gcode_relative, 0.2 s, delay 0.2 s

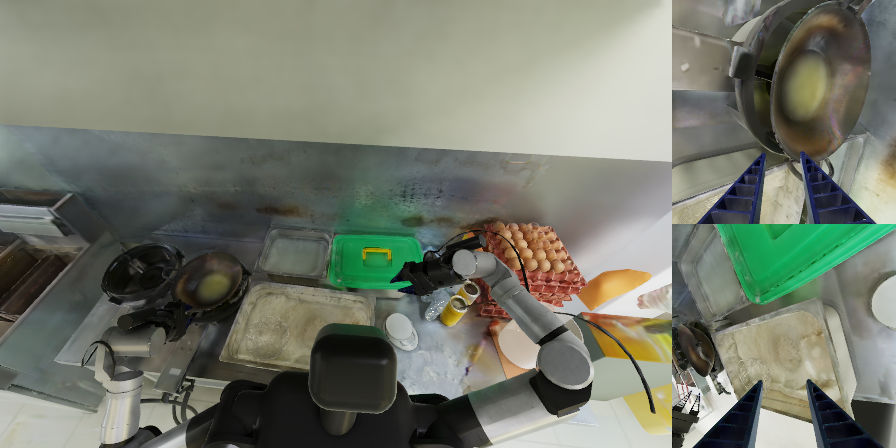R 398 -179 339, 26 56 -79, -36 -70 -62, 40. L 299 520 252, 61 11 -79, 78 12 62, 33. Camera -79 -3 1144, 68 4 -73, 6 -100 0

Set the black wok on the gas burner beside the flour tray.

M2
